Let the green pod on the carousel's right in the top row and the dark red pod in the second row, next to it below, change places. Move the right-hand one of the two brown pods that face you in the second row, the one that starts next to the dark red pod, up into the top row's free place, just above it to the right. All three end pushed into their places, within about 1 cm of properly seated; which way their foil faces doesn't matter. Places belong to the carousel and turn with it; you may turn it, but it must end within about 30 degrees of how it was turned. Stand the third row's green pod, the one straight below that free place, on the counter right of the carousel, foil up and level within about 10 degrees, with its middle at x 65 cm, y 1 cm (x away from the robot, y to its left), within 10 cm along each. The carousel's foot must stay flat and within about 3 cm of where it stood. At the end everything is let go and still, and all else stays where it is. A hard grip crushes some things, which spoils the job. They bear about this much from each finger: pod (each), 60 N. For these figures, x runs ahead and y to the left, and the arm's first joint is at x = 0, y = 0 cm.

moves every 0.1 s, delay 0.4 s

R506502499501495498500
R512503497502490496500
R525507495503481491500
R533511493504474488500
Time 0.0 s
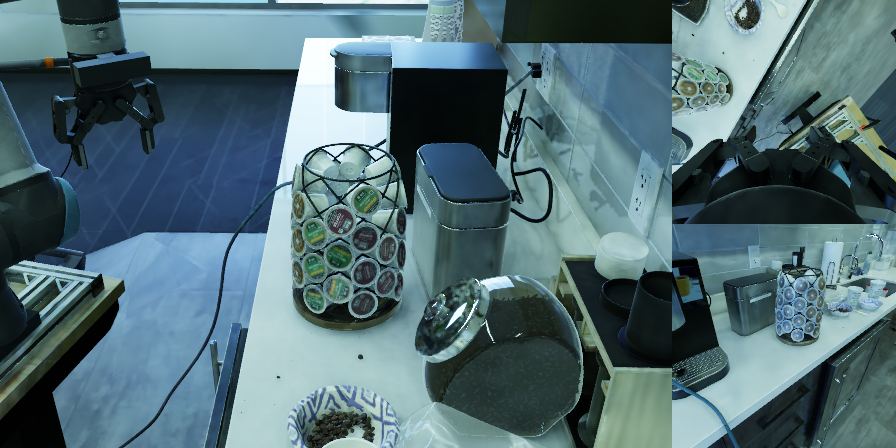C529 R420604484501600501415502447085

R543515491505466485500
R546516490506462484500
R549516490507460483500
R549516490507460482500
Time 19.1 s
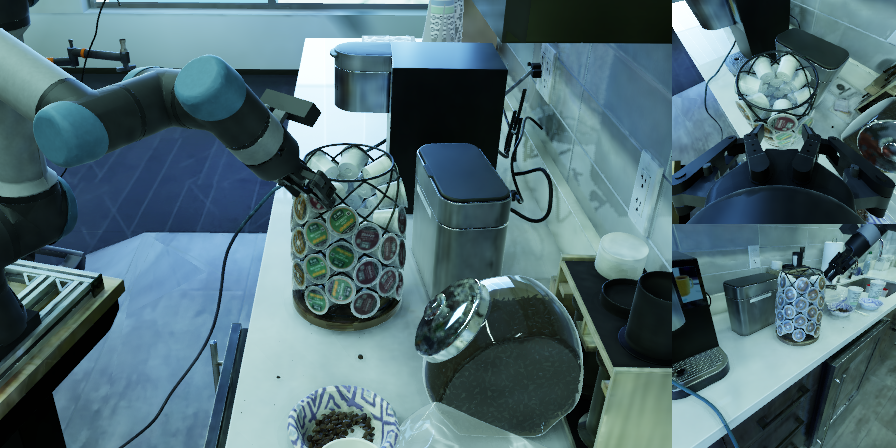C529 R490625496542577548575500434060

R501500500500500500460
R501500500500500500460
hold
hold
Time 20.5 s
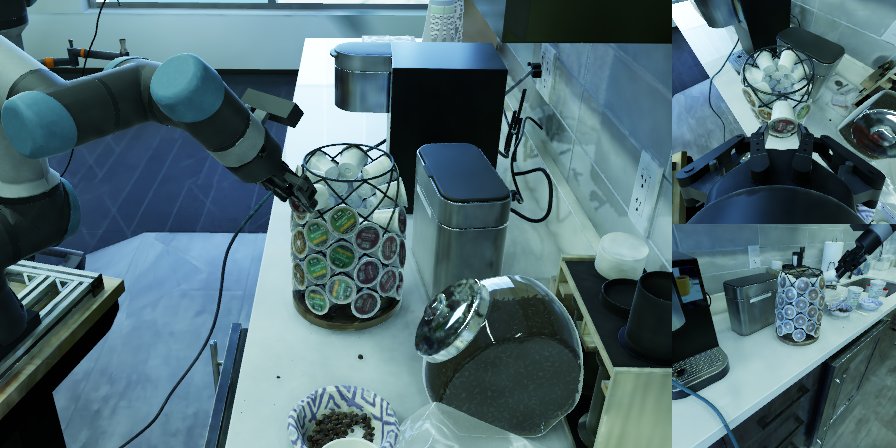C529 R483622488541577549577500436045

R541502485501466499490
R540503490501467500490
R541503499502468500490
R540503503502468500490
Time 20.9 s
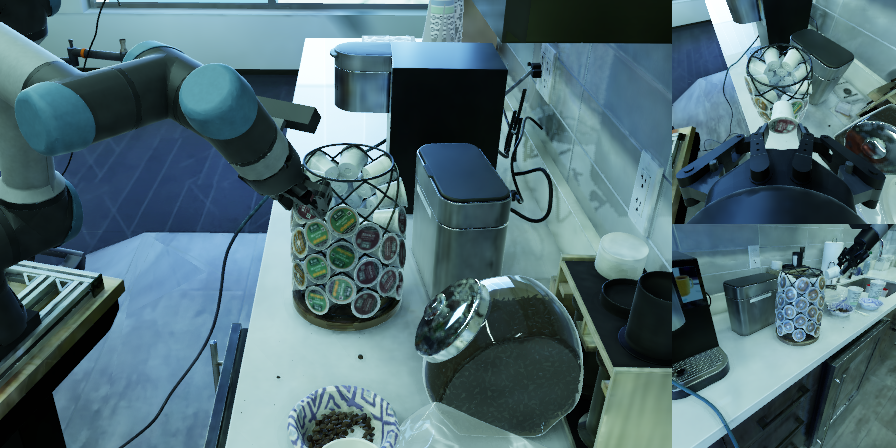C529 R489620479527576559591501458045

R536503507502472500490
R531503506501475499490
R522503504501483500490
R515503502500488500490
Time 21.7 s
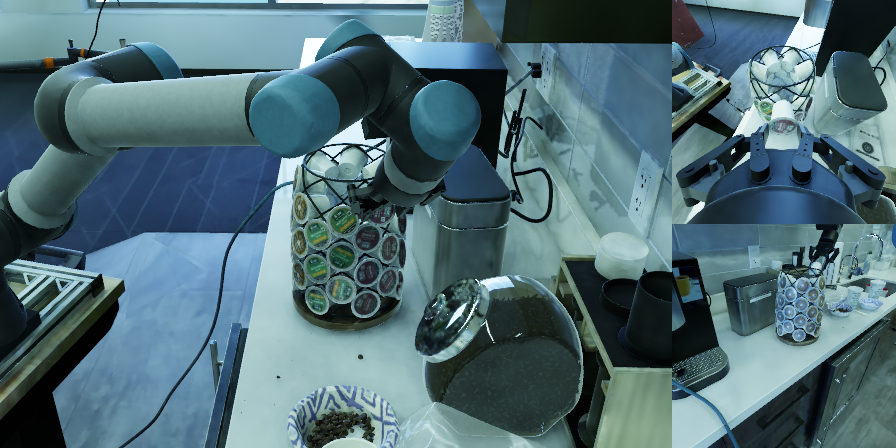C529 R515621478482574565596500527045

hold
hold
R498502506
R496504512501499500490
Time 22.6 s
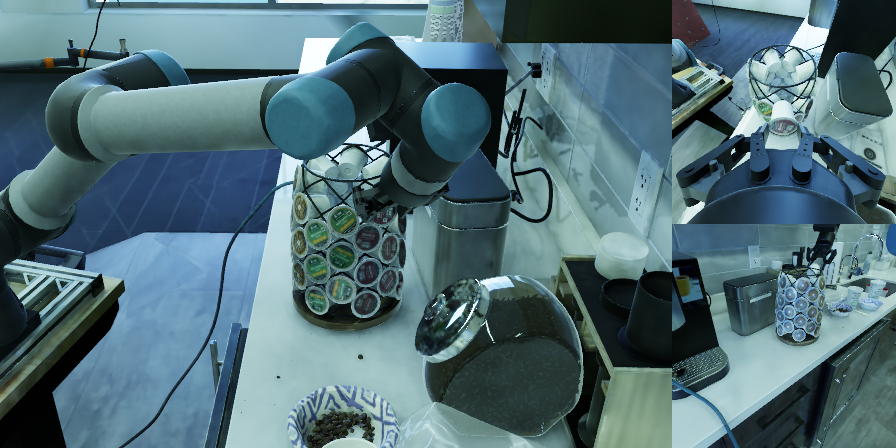C529 R515623480479574565595500531045

R495502517
R496501514
R496501511
R498500507500500501515
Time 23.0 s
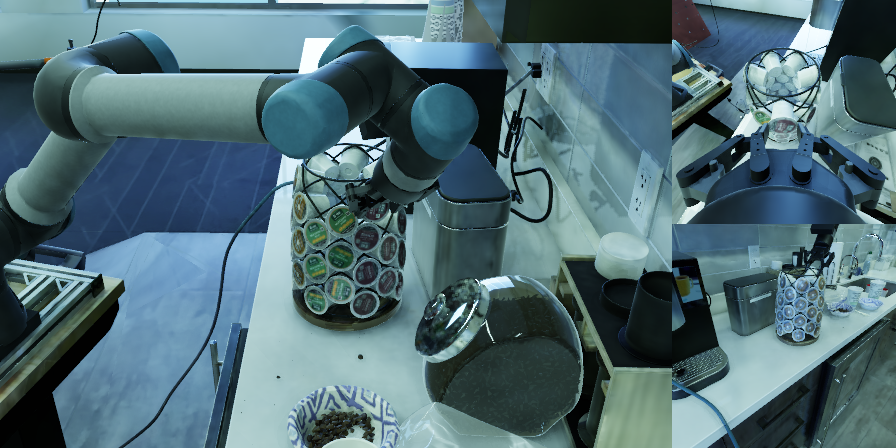C529 R512625488479573565595499531045

R498500504500500501515
R499500502500500500515
R499500502500500500511
hold
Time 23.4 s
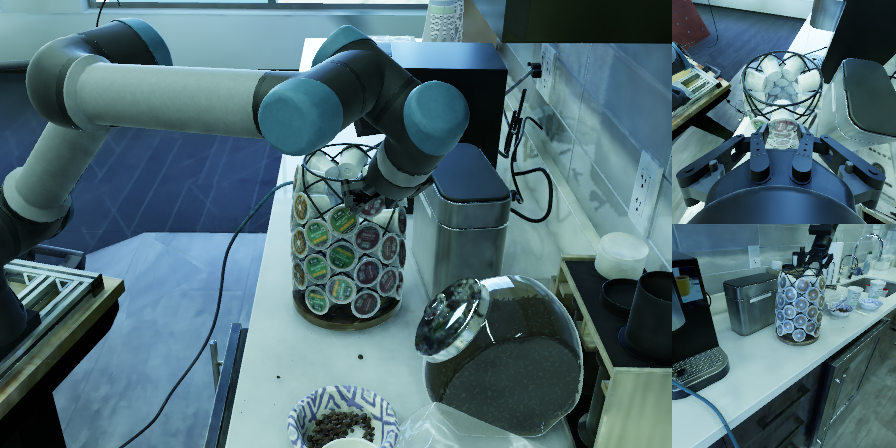C529 R511625492479573565595499531045

hold
hold
hold
R503497491
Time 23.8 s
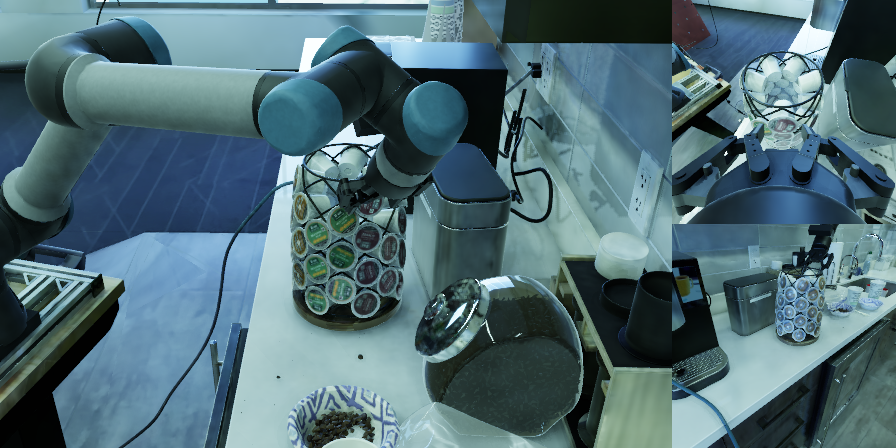C529 R511626493479573565595500531060

R506495482
R504496476501504499500
R499498477501507499500
R486501483502517498500
R476503488503524498500
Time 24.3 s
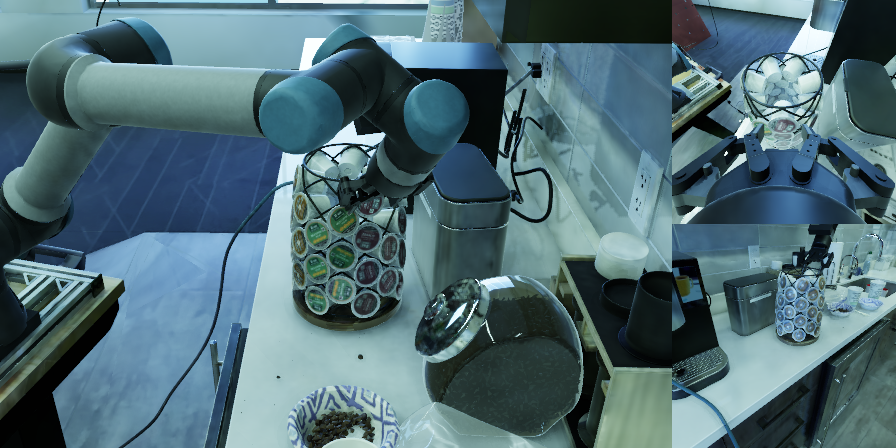C529 R511625491479573565595500531060

R464506494504532497500
R461506496504535496500
R459506503504537496500
R461505508505537496500
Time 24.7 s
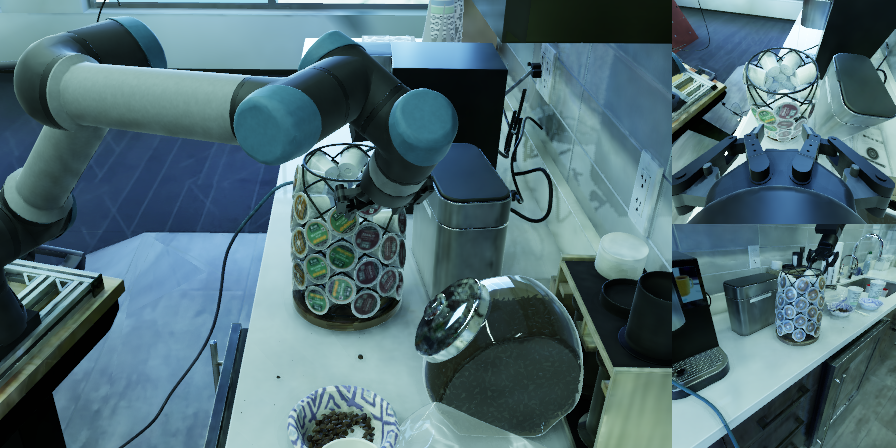C529 R509625485489572568598498518060

R463506514505536496500
R466506518505536496500
R471506522504534496500
R475506525504533497500
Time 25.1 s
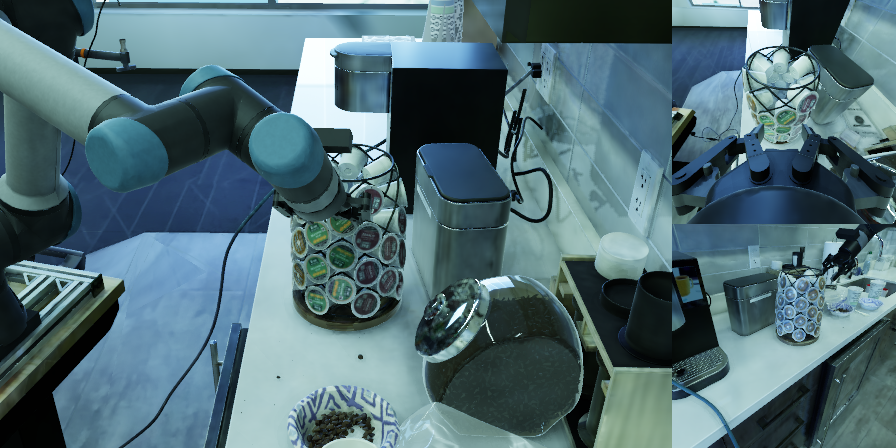C529 R495628485523568569596494474060

R481505522504528497500
R484504520504524498500
R489503514502516498500
R492503510501511499500
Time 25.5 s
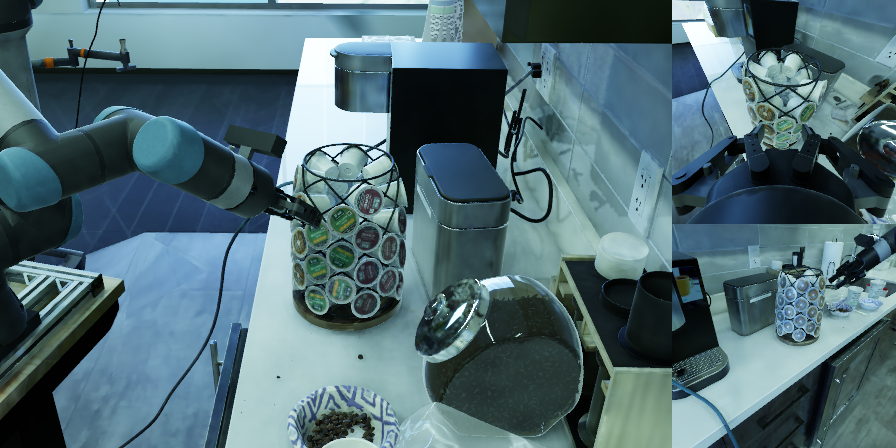C529 R484630491552563558578492438060

R497502504501505499500
R499501502
hold
hold
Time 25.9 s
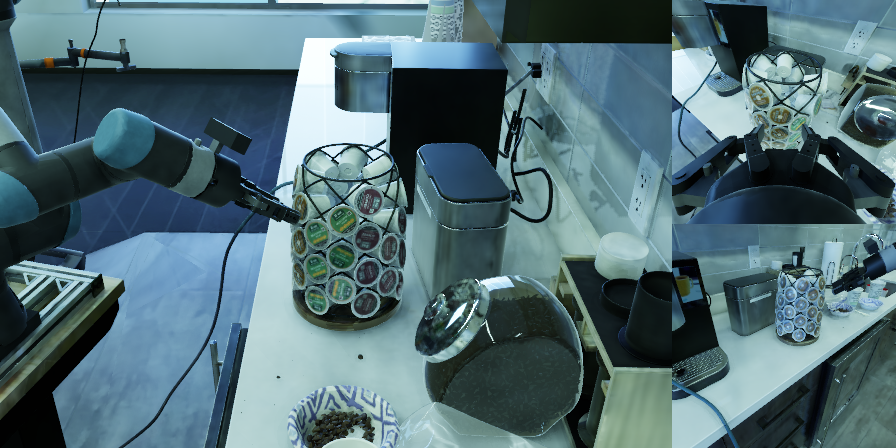C529 R478632499570559540554493416060

hold
R504501503500501500500
R509502506500502500500
R513503508
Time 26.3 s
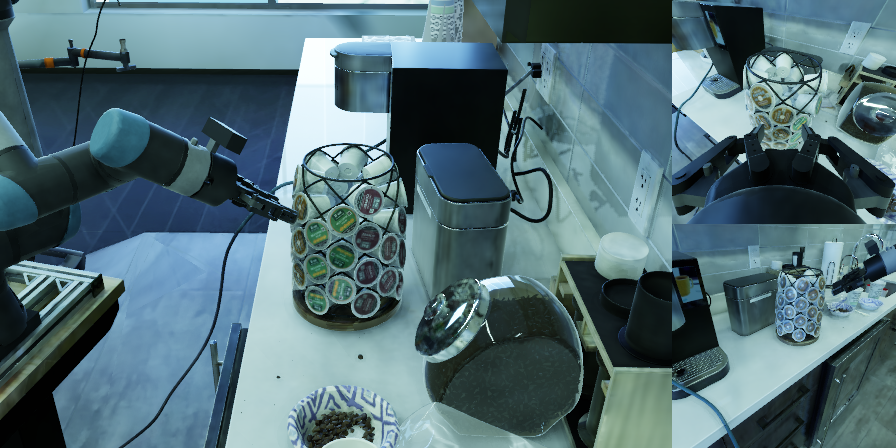C529 R478632500572558538551493414060

R513503507
R511502505
R509501504
R506499502500501500460
R503499501500501500460
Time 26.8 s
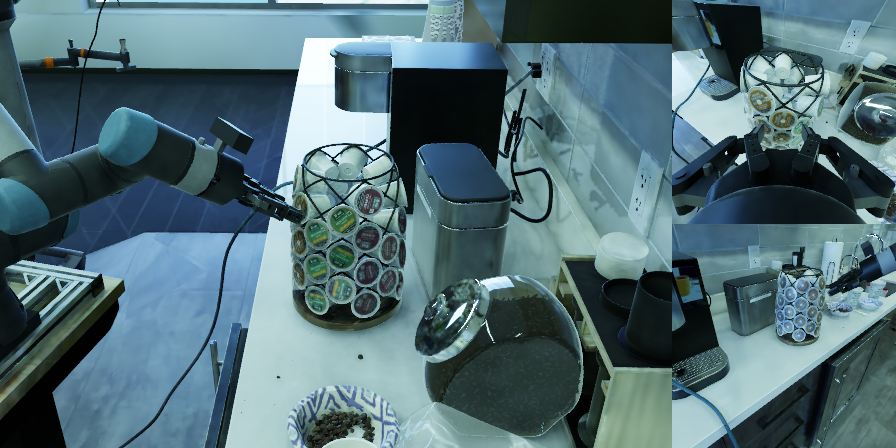C529 R480633502572558537550493413060

R501499499500500500460
R501499499500500499460
R501499499500500499460
R501499499500500500460
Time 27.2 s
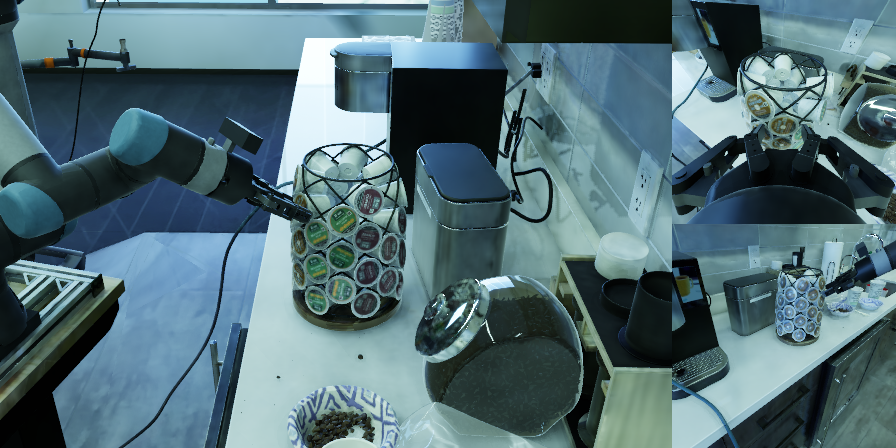C529 R483634503572558537549493413059

hold
hold
hold
hold
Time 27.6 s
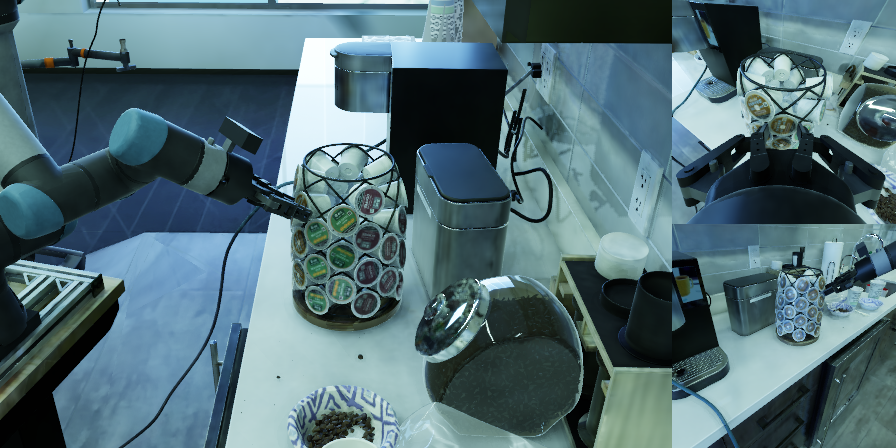C529 R483634503573558537549493413044

R494498496
R487497492
R479495488
R476495487
R475494485
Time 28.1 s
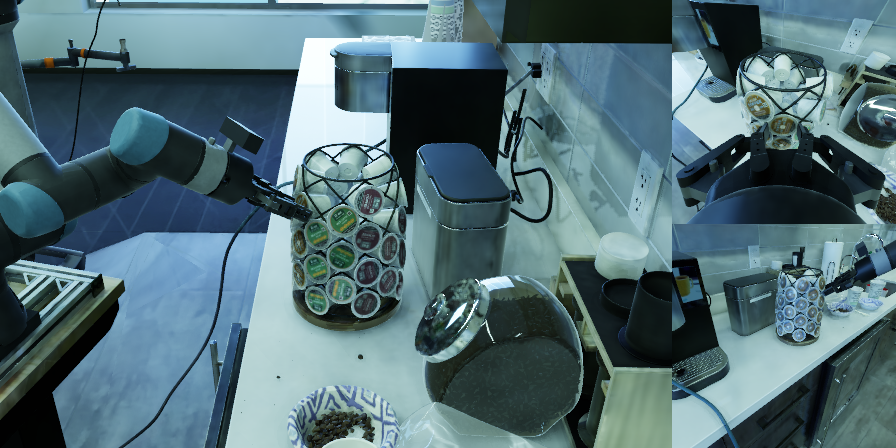C529 R483634503572558537549494413044

R475495485500499500490
R484492483500494501490
R493490482500490503490
R510485479499484505490
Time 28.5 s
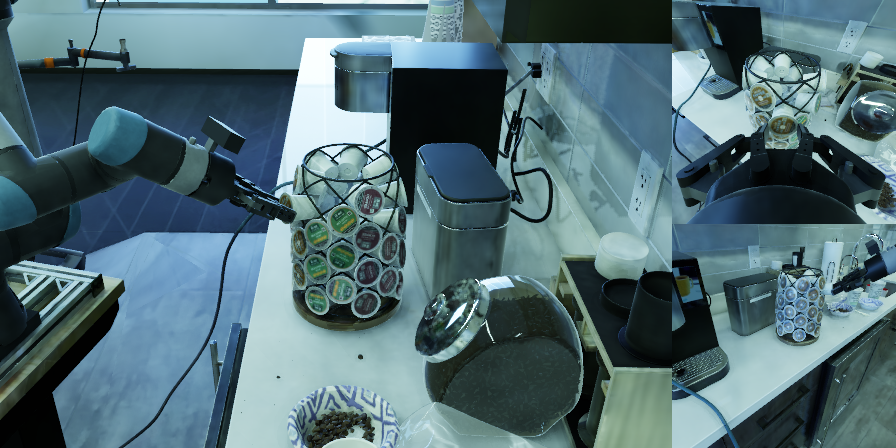C529 R476632499573558537549493413044

R520482478499480506490
R525483480499479506490
R522485483500481505490
R515491489500487504490
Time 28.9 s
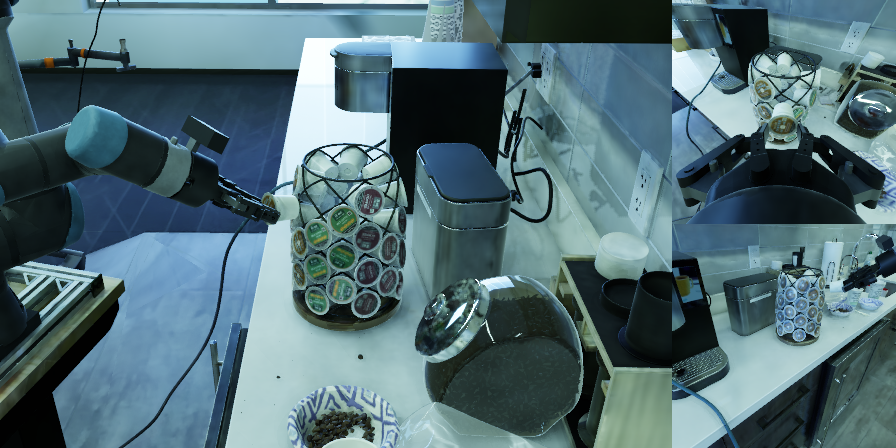C529 R471629493567560543557495418044

R511493492500491503490
R505498497499496501490
R502499499
hold
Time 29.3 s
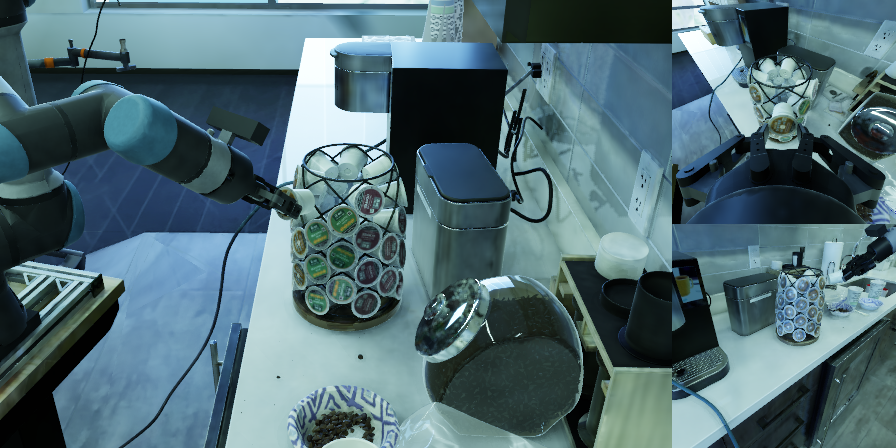C529 R479622486551565557575499434044

hold
hold
R504503505501499500490
R508505510
